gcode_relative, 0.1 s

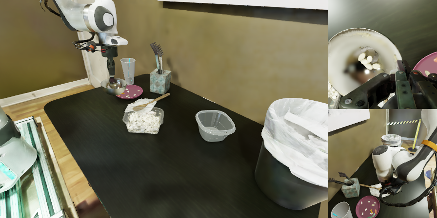R 447 253 168, -7 -11 -99, 33 94 -13, 3. Camera 137 -496 519, 56 61 -56, 76 -65 5

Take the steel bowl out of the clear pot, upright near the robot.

G91 G1 X-6.1 Y12.5 Z-2.5 A-0.1 B-0.1 C-1.0 S0.0
